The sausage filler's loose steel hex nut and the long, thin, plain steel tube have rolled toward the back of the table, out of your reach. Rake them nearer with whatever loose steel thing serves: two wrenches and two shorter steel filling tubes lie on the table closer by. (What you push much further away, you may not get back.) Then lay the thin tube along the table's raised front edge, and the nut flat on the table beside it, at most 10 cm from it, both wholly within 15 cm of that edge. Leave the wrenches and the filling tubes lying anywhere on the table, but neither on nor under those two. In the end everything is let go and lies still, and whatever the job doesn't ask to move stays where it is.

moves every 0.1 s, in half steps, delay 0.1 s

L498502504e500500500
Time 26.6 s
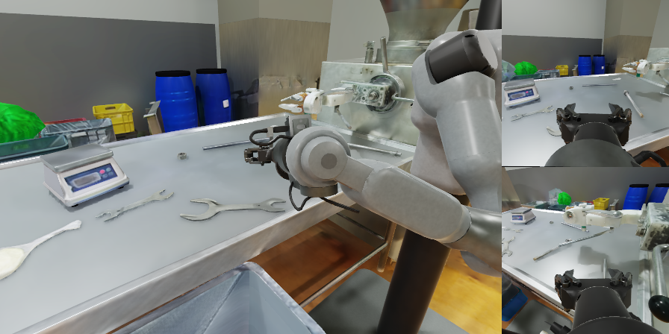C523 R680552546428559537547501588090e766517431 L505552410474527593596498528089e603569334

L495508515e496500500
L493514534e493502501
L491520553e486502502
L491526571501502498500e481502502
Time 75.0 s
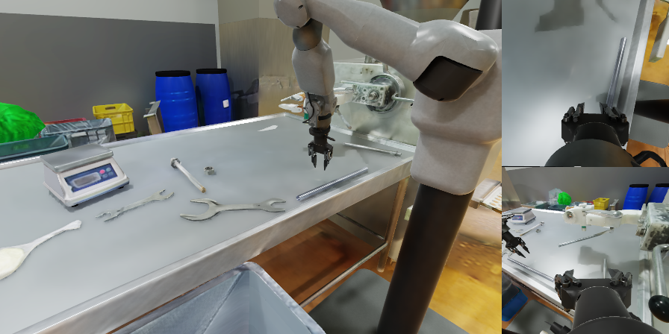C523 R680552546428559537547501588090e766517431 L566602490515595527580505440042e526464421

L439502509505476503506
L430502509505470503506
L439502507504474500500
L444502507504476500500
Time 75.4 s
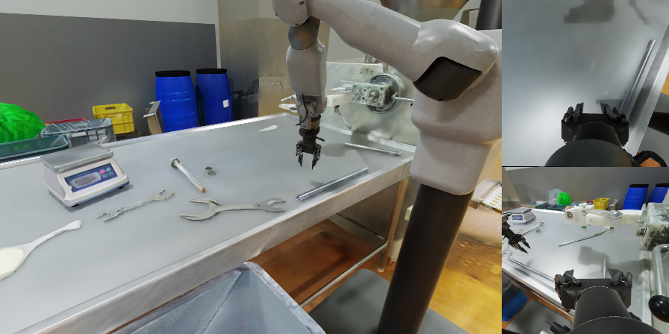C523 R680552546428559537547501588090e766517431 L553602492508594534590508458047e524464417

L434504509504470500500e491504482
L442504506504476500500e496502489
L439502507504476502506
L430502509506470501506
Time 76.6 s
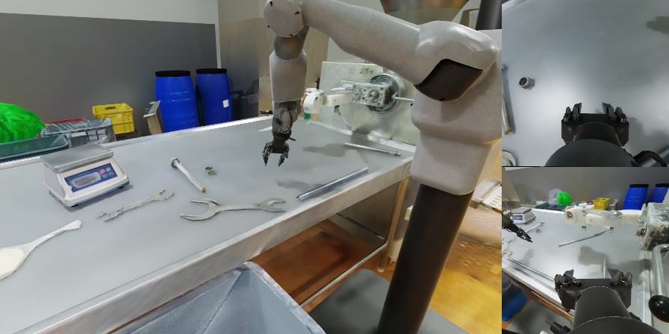C523 R680552546428559537547501588090e766517431 L519603499486590542599510512057e519470409

L433502511507472499500
L439502507506476501500
L441502508504474502506e489526490
L433502511506470501506e488532492
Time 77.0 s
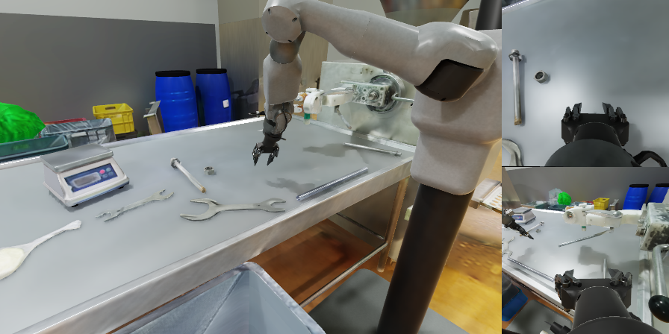C523 R680552546428559537547501588090e766517431 L507603501478588542595510530058e517473408

L443502509506476501500
L442504506504474500500
L433502511507470499500
L442500511506476501500
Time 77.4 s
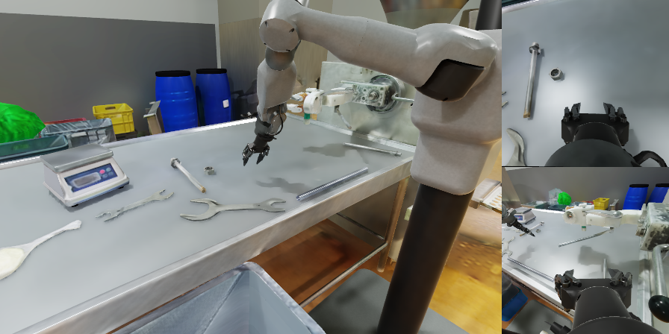C523 R680552546428559537547501588090e766517431 L493603503469586540586508551062e516478408

L441502508504476502505
L433502511504472500505
L442500511506476501500e496528505
L440500510505476503500e496530505
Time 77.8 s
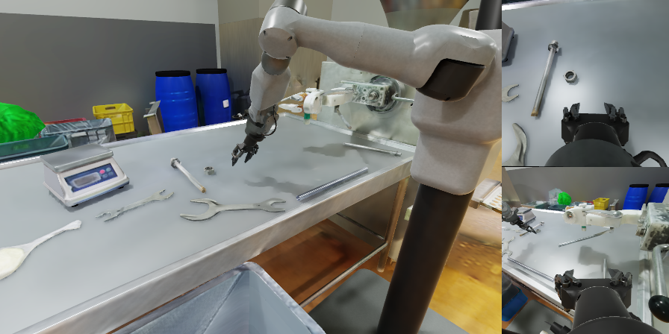C523 R680552546428559537547501588090e766517431 L483603505462585537577506564067e516482410

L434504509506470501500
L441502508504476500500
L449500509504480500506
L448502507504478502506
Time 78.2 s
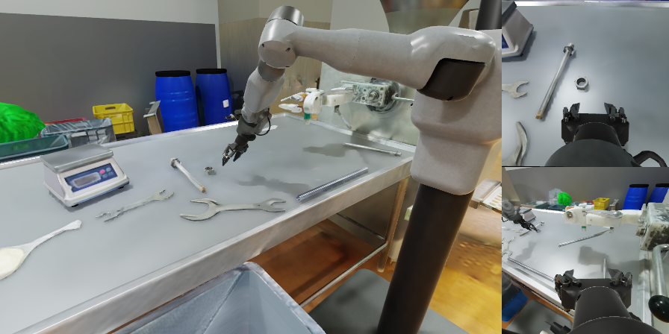C523 R680552546428559537547501588090e766517431 L472603507456584533564504577068e515487412

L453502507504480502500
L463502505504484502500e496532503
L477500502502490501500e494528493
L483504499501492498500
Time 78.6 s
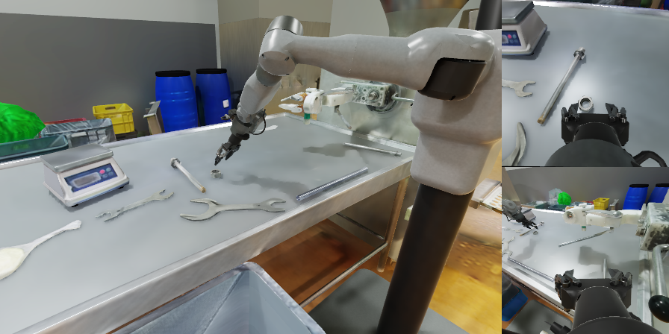C523 R680552546428559537547501588090e766517431 L464603509451582529554502584072e516491415

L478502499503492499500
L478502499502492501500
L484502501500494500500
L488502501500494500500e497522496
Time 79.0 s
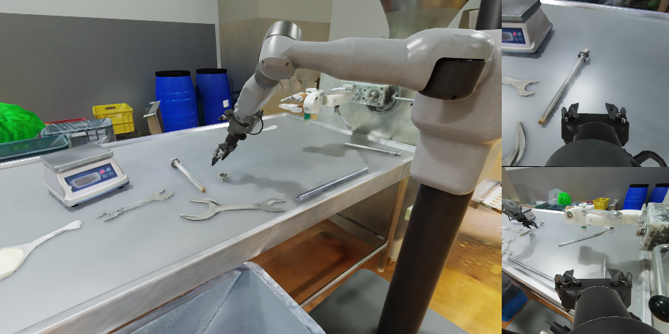C523 R680552546428559537547501588090e766517431 L460603509450582527549501587072e515494415

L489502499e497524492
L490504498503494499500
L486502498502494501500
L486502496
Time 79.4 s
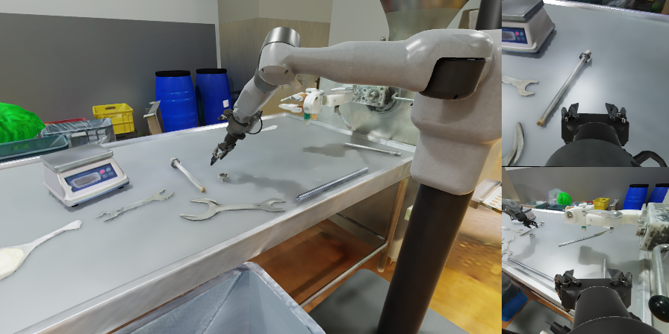C523 R680552546428559537547501588090e766517431 L459603510449582526547501589072e515497415

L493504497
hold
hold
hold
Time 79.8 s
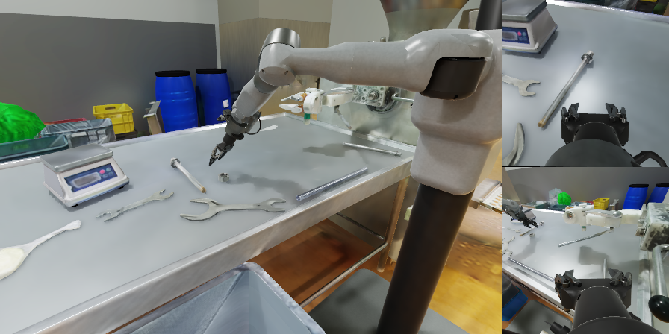C523 R680552546428559537547501588090e766517431 L457603509448582526546500589072e515496414

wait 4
L506500492500508500500
L514500484500520500500
L520502467498530499500
L525502461498534499500
L528502458499536497500
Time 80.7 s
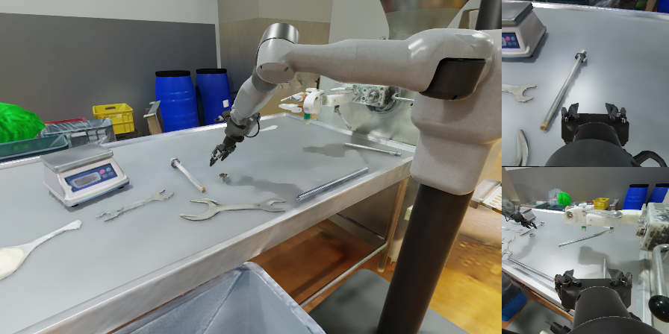C523 R680552546428559537547501588090e766517431 L460603506453581534560501580072e513495408

L530502459499538497500e489490429
L527502457500538500500e491494430
L528500464501536498500
L518500475501522498500
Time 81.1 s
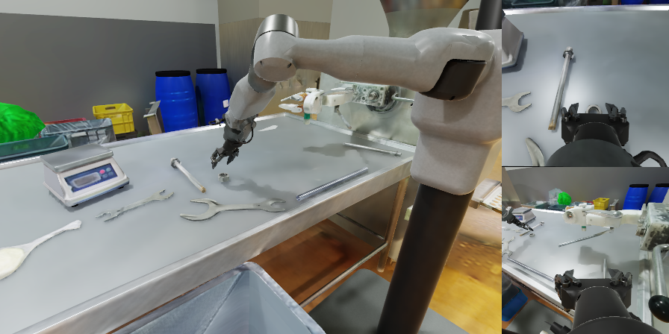C523 R680552546428559537547501588090e766517431 L466603499465582546580501560072e511492395

L512500479500516500500
L516500479500520500500
L513500477500518500500
L509502480500514500500
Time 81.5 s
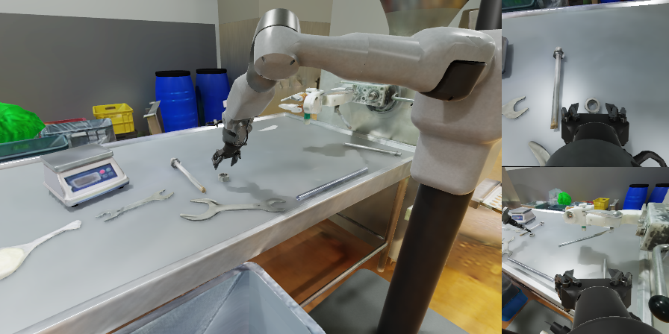C523 R680552546428559537547501588090e766517431 L469603494473582551589500546072e511490389

L509500485500512500500
L506500487500510500500
L505500489500508500500
L505500489500508500500
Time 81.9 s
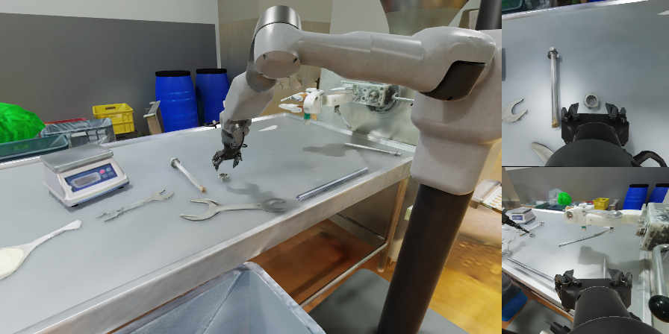C523 R680552546428559537547501588090e766517431 L471603492477582553592501539072e511490386

L505498489500508500500
L505500489500508500500
L503500493
L500500496
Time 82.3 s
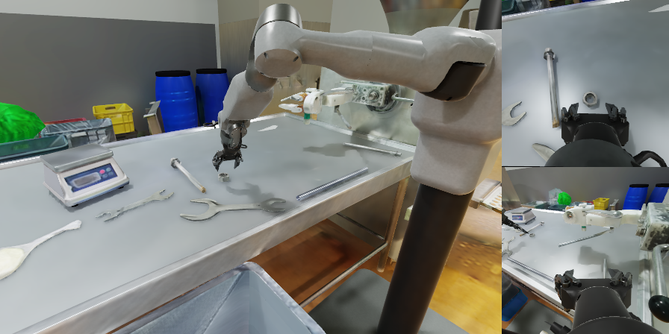C523 R680552546428559537547501588090e766517431 L472603491480582554594501533072e511489385

hold
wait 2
L496516509501504498500
L492534518501508498500
L484540519499508502500
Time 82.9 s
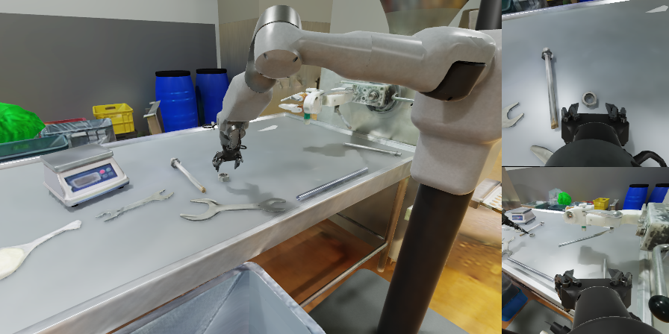C523 R680552546428559537547501588090e766517431 L472606492483582555595499530072e511491387

L483534517499506502500
L487528514499504502500
L491516509
L495512511500504500500
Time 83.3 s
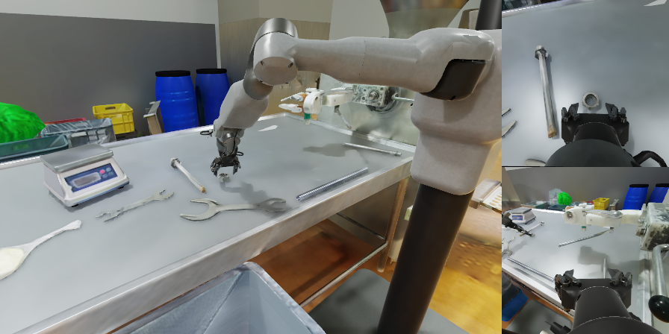C523 R680552546428559537547501588090e766517431 L470612495484582555596501527072e511494394

L494512513
L493512510
L495510506500502500500
L498508508
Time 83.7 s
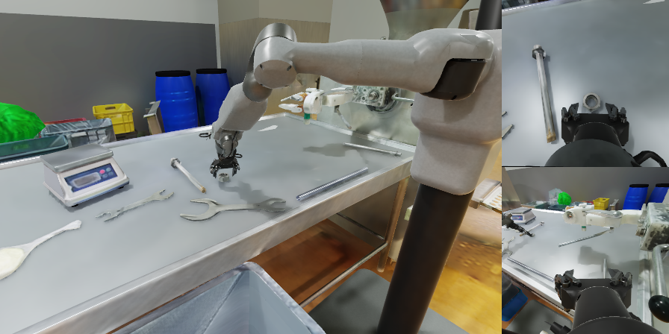C523 R680552546428559537547501588090e766517431 L469614496486582555597500525072e511496396

L494508508
L497508507502502501500
L498508508
L497506505
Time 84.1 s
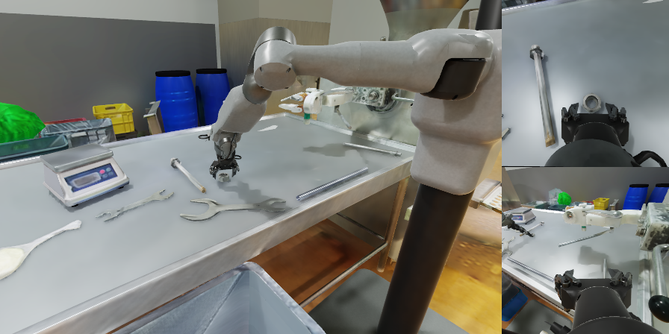C523 R680552546428559537547501588090e766517431 L468616497486582556597500524072e511497398

L499502506500502500460
L500498504500502500460
L499500502500500500460
L499500502500500500460
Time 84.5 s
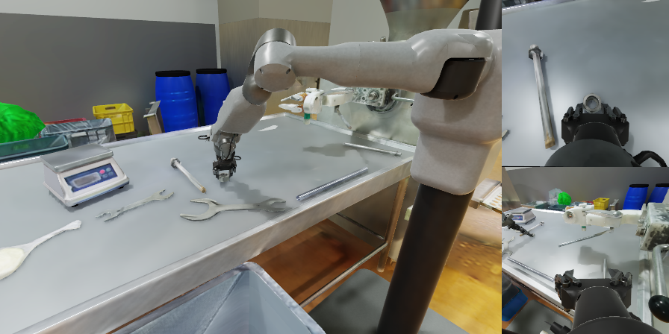C523 R680552546428559537547501588090e766517431 L468616498487582556597500523046e512498399

L499500502500500500460
L501500503500500500460
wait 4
L500470500
L500438500
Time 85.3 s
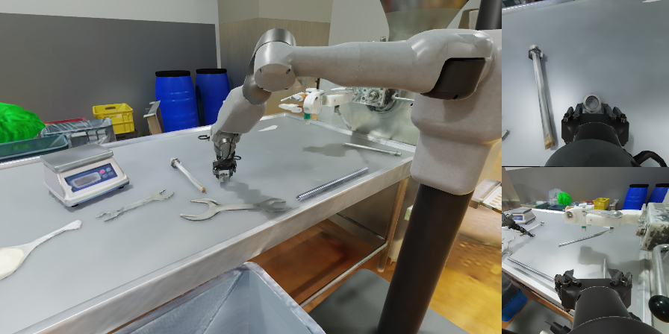C523 R680552546428559537547501588090e766517431 L469615498487582555597500523046e511496397

L529424494
L564434486502498501490
L587468483
L588490486501500498490
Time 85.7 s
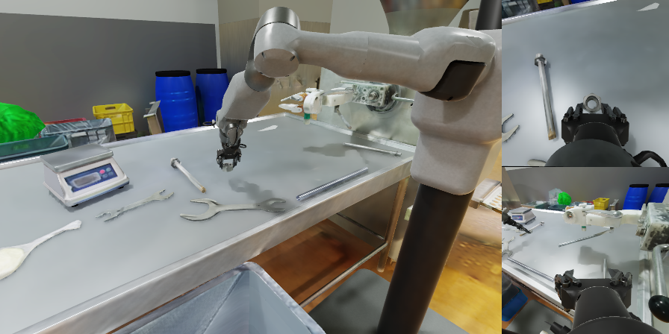C523 R680552546428559537547501588090e766517431 L477603496485581556597501524046e511489389

L584502482
L558500489e500506471
L555498490501500498490e501508474
L563496488
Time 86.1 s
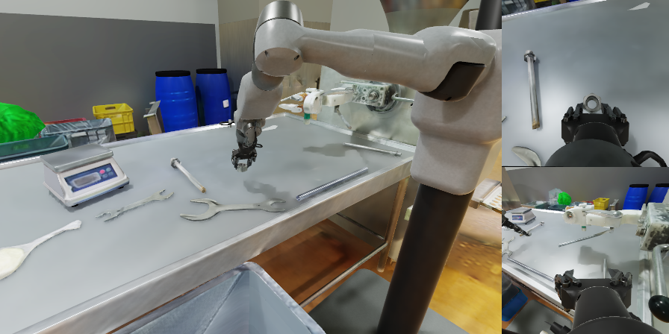C523 R680552546428559537547501588090e766517431 L488603493485582555597501525046e512488383

L582498485501498498490
L556496493
L556496493
L561494488503498499490
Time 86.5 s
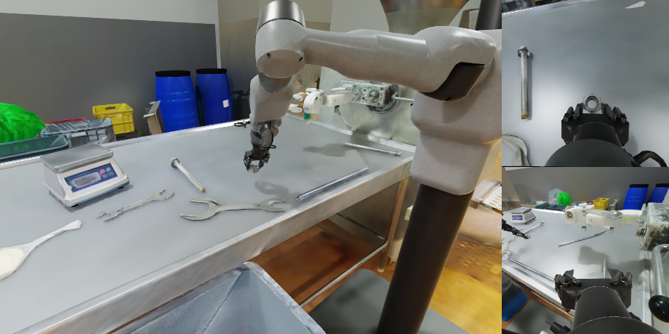C523 R680552546428559537547501588090e766517431 L500603491484582555596501527046e512489379

L577496485
L554496492
L554496492501498498490
L561496488
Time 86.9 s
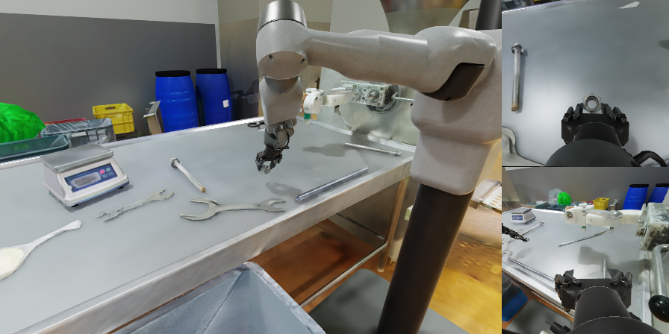C523 R680552546428559537547501588090e766517431 L512603488482582555596501529046e512490377

L581498487
L555498490e500516491
L556498489501500498490e500518491
L561498487500496500490
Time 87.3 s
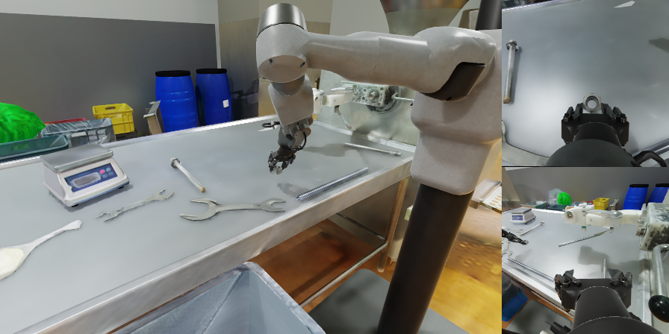C523 R680552546428559537547501588090e766517431 L523603486483582555596501529046e512491376

L582500485
L559498492
L557498491501500498490
L563496488
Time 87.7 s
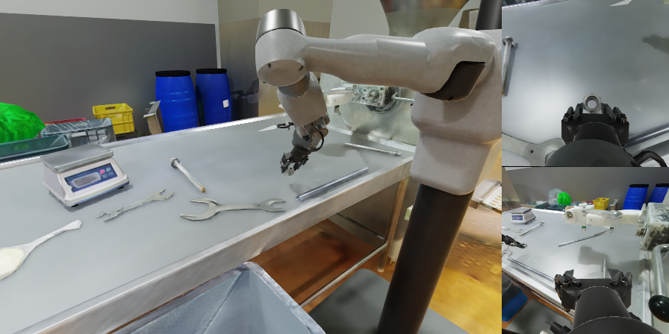C523 R680552546428559537547501588090e766517431 L535603483481582554595501532046e511493378

L582498485501500498490e496522518
L555498490e498520510
L553514491
L548526492
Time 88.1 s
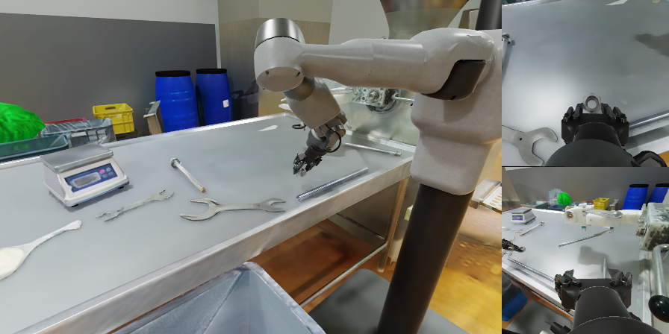C523 R680552546428559537547501588090e766517431 L546603481481582554595501532046e511496381

L552532487501500498490
L533522491
L518524495
L504524500
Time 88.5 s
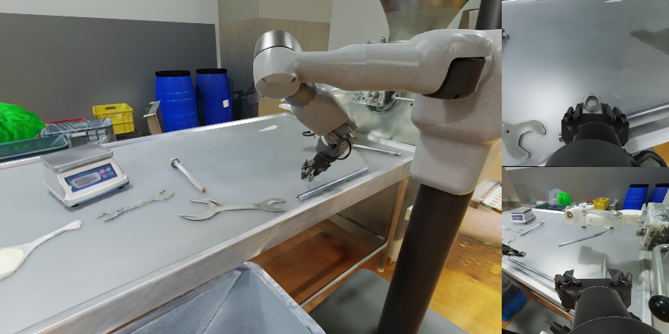C523 R680552546428559537547501588090e766517431 L554608479481582555594500533046e511500387

L499526497
L498520499
L500518500
L500514500
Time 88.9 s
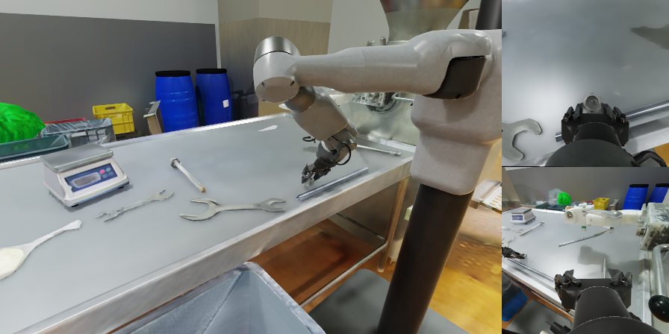C523 R680552546428559537547501588090e766517431 L554613479481582555594500533046e511502389

L500512500
L500510500
L500510500
L500510500
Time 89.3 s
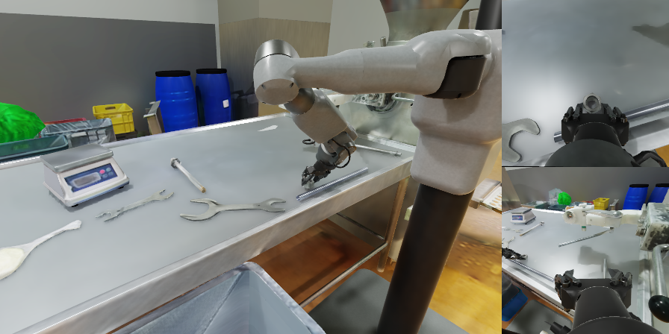C523 R680552546428559537547501588090e766517431 L554615479481582554594500533046e511504390

L500508500
L498504499500500500518
L498500499500500500518
L500500500500500500515
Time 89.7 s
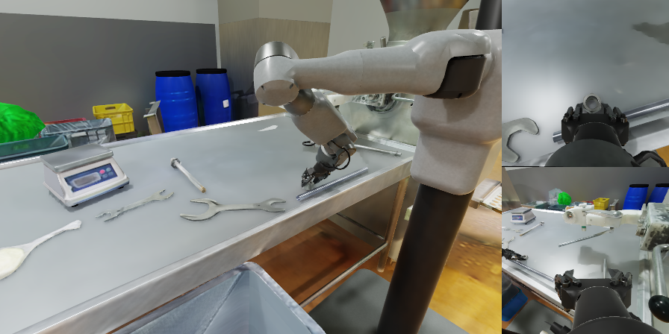C523 R680552546428559537547501588090e766517431 L554616479481582554594500533058e511504391

L500500500500500500505
Le501508494
Le501508494
hold
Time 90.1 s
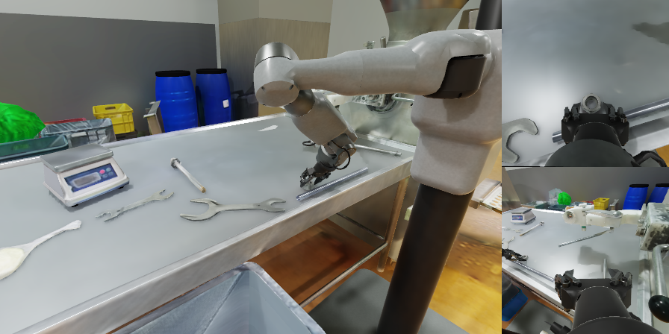C523 R680552546428559537547501588090e766517431 L554616479481582554595500533063e511504390

hold
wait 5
L501472494
L504442486
L514414475500500500512
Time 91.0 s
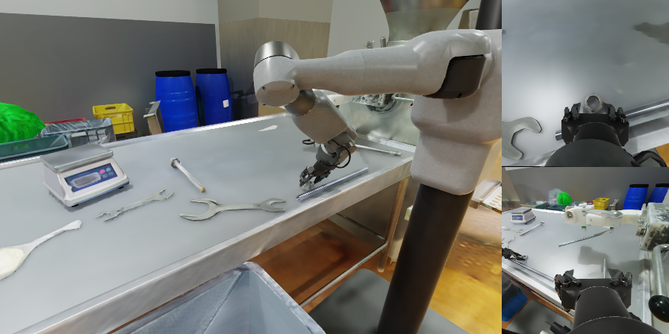C523 R680552546428559537547501588090e766517431 L554611477480582554594501533063e511502385

L522402462500500500512
L526408459503502499523e508482416
L525420461503502499517e513492416
L517456477503502499510
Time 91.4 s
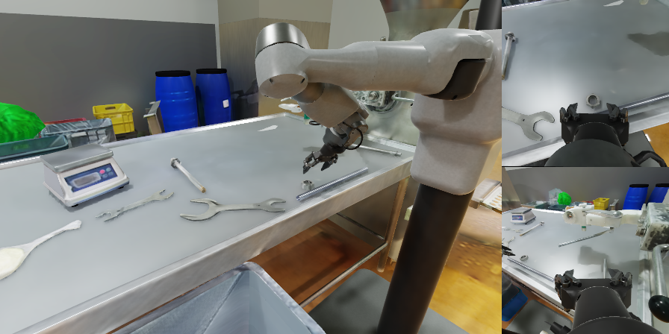C523 R680552546428559537547501588090e766517431 L556596470480582553594501534083e512498374

L512484497
L504498500
hold
hold
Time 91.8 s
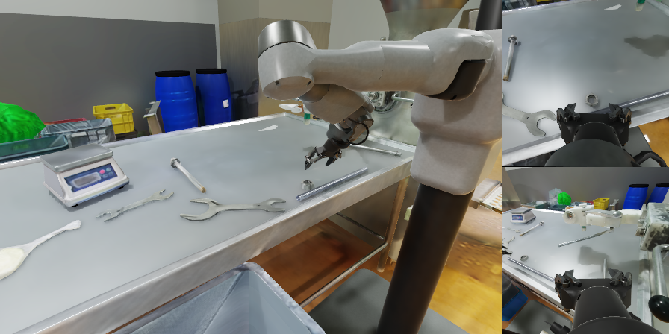C523 R680552546428559537547501588090e766517431 L557592469480581555594501533089e513498369

hold
hold
hold
hold
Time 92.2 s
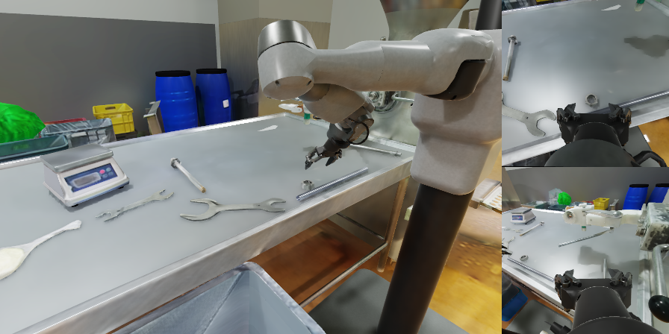C523 R680552546428559537547501588090e766517431 L558592468481582555595501533089e513498369

hold
hold
hold
hold
